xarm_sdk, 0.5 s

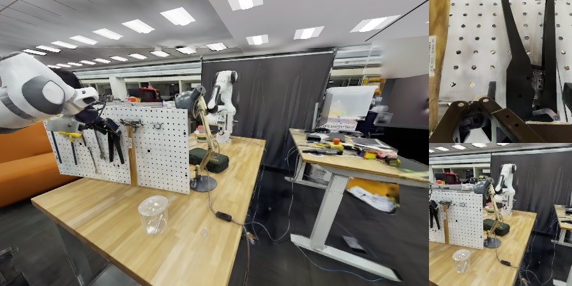R 555 294 288, 65 19 -74, -29 96 0, 75. Camera 244 -421 451, 83 46 -30, 49 -87 2
arm.set_servo_cartesian([555.0, 293.7, 287.6, -179.7, 42.3, -163.2])
arm.set_gripper_position(727)

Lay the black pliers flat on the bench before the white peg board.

arm.set_servo_cartesian([555.2, 294.3, 286.3, -179.8, 42.3, -163.3])
arm.set_gripper_position(126)
